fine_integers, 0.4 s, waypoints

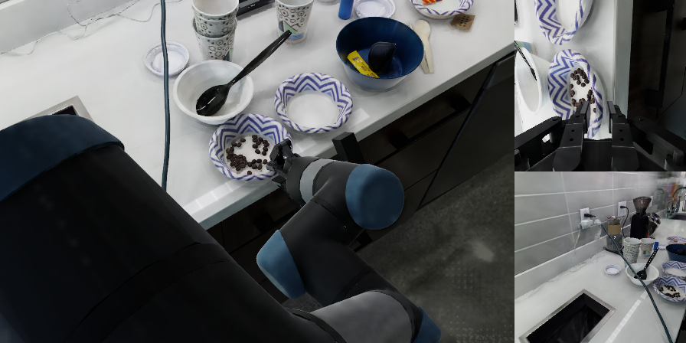R 448 90 51, 45 53 -72, -47 -55 -69, 21. Camera -24 -12 811, 52 15 -84, 28 -96 0
44750,9000,5052,-22554,8281,-3369,2051

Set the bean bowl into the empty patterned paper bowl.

45456,10186,3188,-22568,8324,-3258,2061
